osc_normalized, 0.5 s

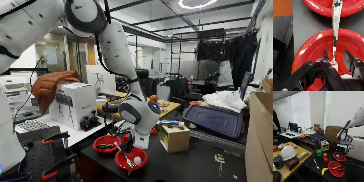R 476 -19 68, -13 49 -86, 97 26 0, 33. Camera 151 -569 546, 57 80 -21, 81 -58 -1

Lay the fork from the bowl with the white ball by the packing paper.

[-0.013, 0.045, -0.086, 0.000, 0.000, 0.000, 0.25]
